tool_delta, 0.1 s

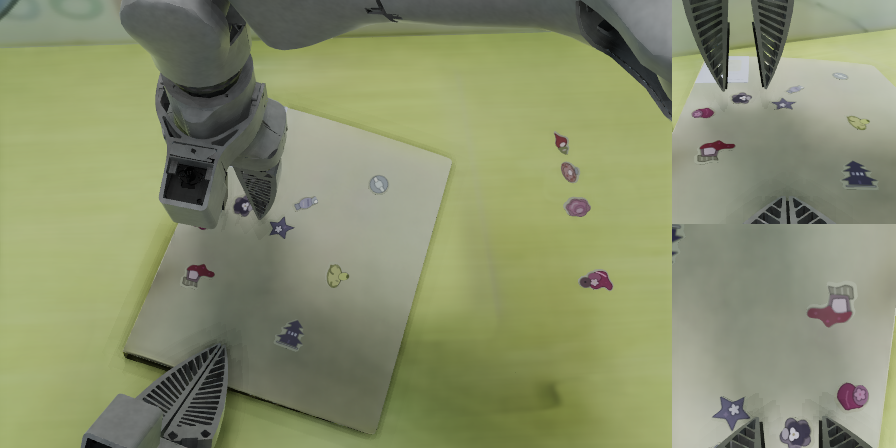R -94 761 478, 1 99 14, -98 -2 21, 31. L -111 790 322, 32 42 85, 94 0 -35, 0. Camera 817, 0 86 51, 100 0 0

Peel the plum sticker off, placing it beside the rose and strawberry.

R506522504500499500499 L500500500500500500500
